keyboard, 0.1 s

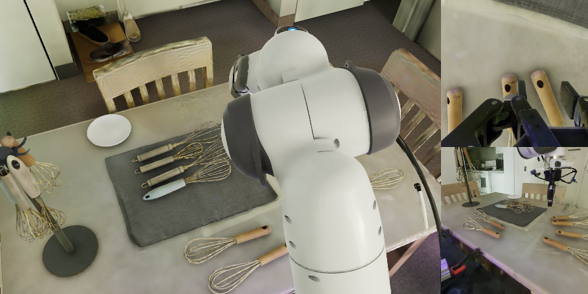R 172 849 755, 4 100 2, -60 1 80, 41. Camera 958, 0 77 63, 100 0 0

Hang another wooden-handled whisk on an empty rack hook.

> d9 w1
